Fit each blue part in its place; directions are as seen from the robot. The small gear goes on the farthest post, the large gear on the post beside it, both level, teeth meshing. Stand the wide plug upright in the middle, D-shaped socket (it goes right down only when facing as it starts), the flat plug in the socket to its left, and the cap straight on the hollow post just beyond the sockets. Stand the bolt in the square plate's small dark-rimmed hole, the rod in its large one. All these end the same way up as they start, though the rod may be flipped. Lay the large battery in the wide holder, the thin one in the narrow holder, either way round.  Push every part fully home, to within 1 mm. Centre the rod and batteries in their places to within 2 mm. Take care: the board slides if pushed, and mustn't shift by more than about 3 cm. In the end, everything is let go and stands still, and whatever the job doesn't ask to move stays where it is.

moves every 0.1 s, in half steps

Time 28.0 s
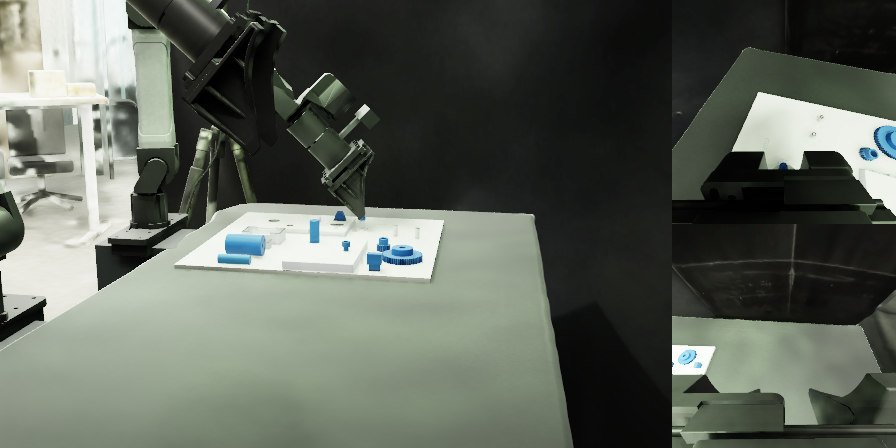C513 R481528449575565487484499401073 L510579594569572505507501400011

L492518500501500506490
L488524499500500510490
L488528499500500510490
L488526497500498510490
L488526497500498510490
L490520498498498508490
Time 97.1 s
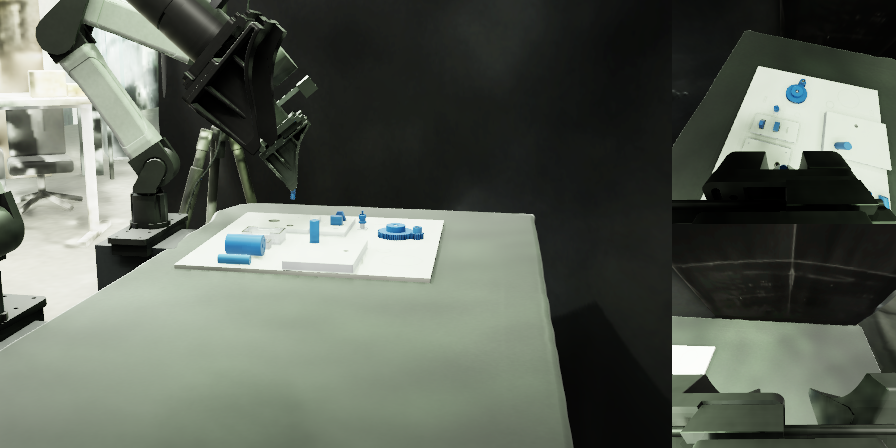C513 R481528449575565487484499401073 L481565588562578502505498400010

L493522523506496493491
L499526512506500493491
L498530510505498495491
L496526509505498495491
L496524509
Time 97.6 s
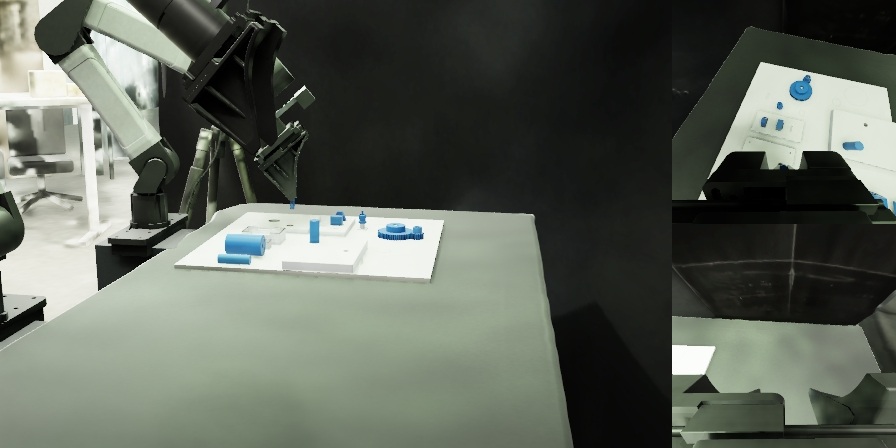C513 R481528449575565487484499401073 L480570590564577503506499400010

L496522509
L498522510
L498518510
L498518510
L498518510
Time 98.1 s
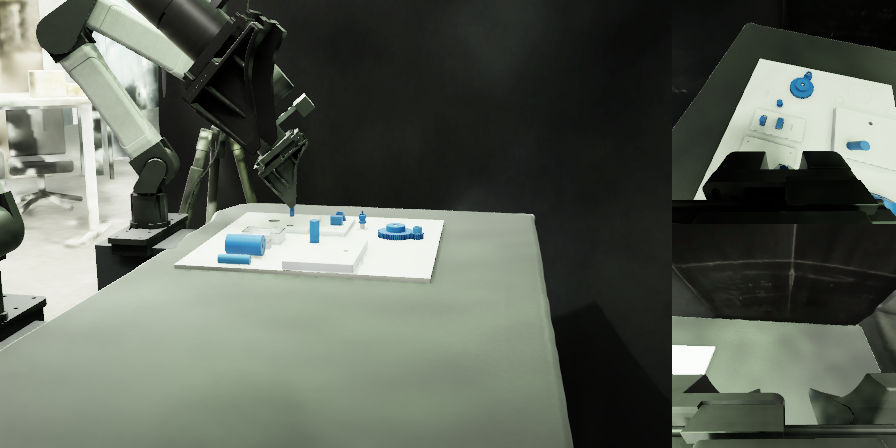C513 R481528449575565487484499401073 L480573590564577503506499400010

L498516510
L496512509
L498506510
L498504510
L500504510
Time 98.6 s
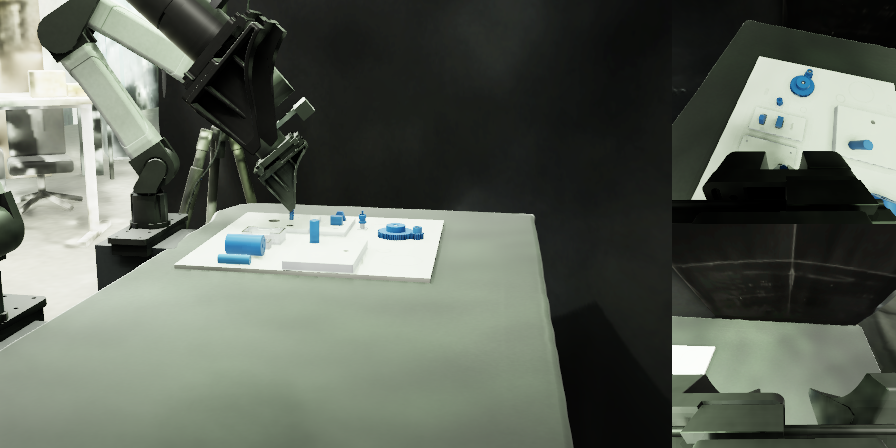C513 R481528449575565487484499401073 L480575590564577503506499400010

L500504510
L498502510
L498498508
L501496506
L501496504
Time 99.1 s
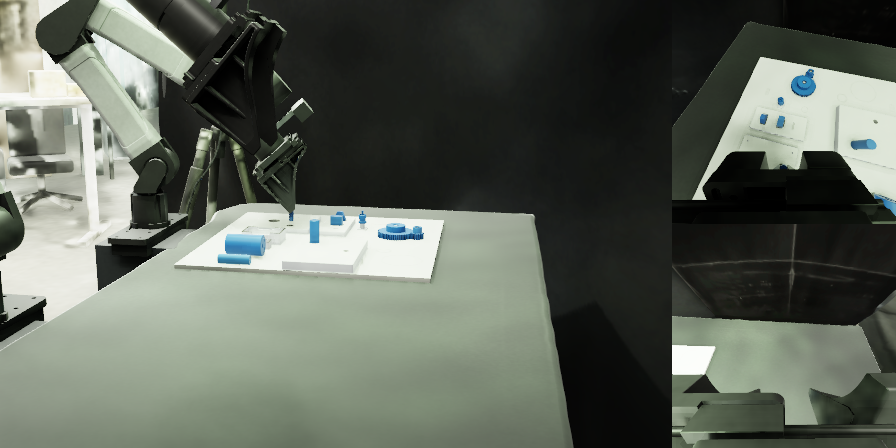C513 R481528449575565487484499401073 L480575590565576504506500400010

hold
hold
hold
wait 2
L498508502501502504491
L494514501502504509491
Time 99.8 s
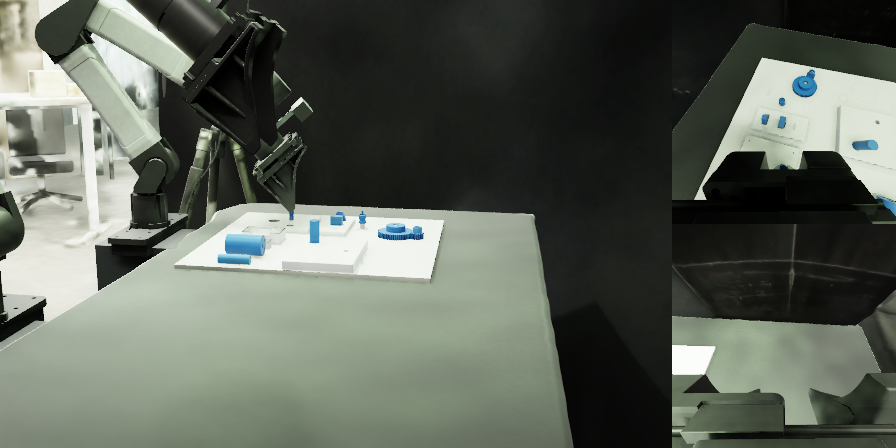C513 R481528449575565487484499401073 L480575591565576505507501400010

L492518500502504511491
L492520500500504510491
L492518500500502510491
L492518498500502510491
L493520496498502510491
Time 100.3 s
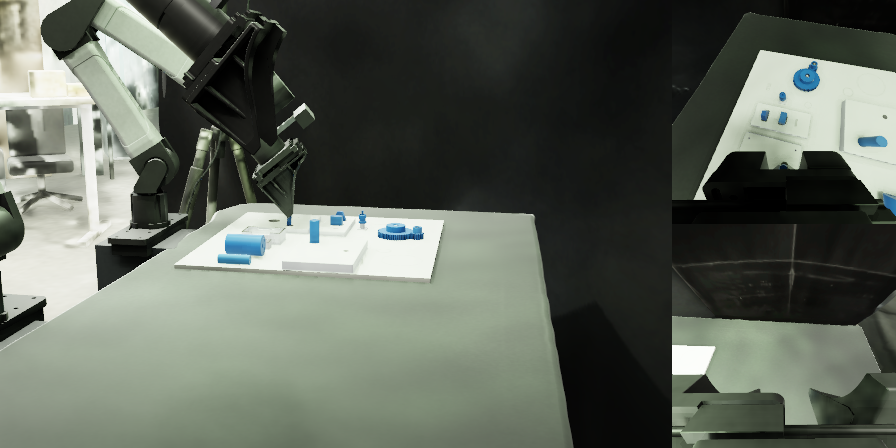C513 R481528449575565487484499401073 L479578591561579505506502400010

L493518496498502510491
L493518496498502510491
L491516496498502510491
L493514496498502508491
L493514496498502508491
L485524495497500512491
L477532495497500514491
L477532495495500513491
L477532495496500511491
L477536495496498509491
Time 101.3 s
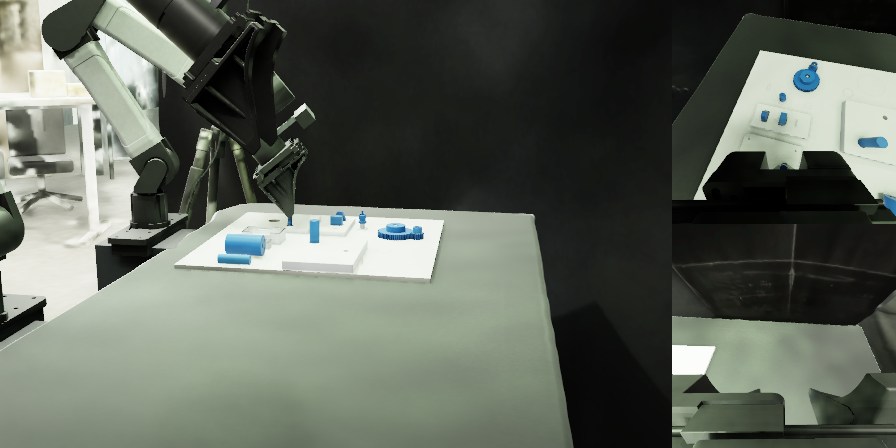C513 R481528449575565487484499401073 L479578591562579505506502400010

L477538495496498509491
L477538495494496509491
L480534496494498509491
L484530497494498509491
L482530496496498511491
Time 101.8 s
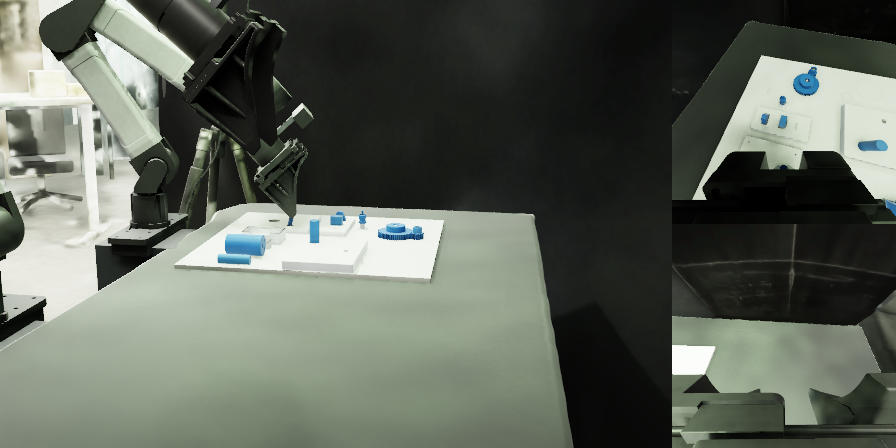C513 R481528449575565487484499401073 L480578591565576505506501400010

L482528496496498509491
L482526496496498509491
L486522497496498509491
L491518496496498507491
L491518496496498507491
L490518498496498507491
L490518498498498508491
L491518496498498508491
L490518498498498508491
L490518498498498508491
L490518498498498508491
L490518498498498508491
L497502497500500502491
L504488499501500494491
